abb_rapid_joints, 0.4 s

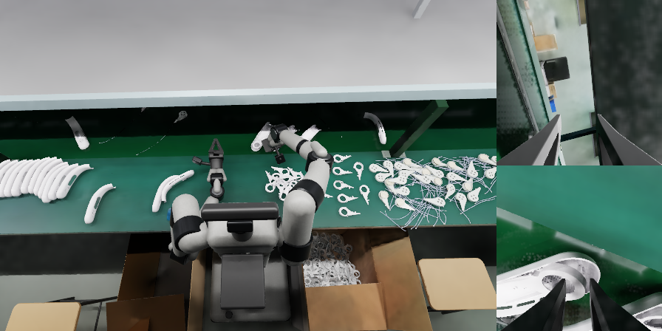R joints -56 22 -70 -63 -97 -46 -28, 539 -143 16, 36 -9 -93, -31 93 -21, 20. L joints 23 24 -23 -121 86 -29 -11, 490 140 140, 97 4 22, -21 -13 97, 30. Camera -189 -28 1194, 46 1 -89, -1 -100 -2
T_ROB_R: MoveAbsJ [-55.9,22.1,-69.7,-62.8,-97.2,-45.8,-27.7], vmax, fine, tool0;
T_ROB_R: g_MoveTo 20.2;
T_ROB_L: MoveAbsJ [22.9,23.8,-22.8,-121.1,86.0,-28.7,-11.2], vmax, fine, tool0;
T_ROB_L: g_MoveTo 29.5;

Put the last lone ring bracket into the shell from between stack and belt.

T_ROB_R: MoveAbsJ [-59.4,27.6,-71.9,-71.9,-89.5,-46.2,-33.2], vmax, fine, tool0;
T_ROB_R: g_MoveTo 21.3;
T_ROB_L: g_MoveTo 30.1;
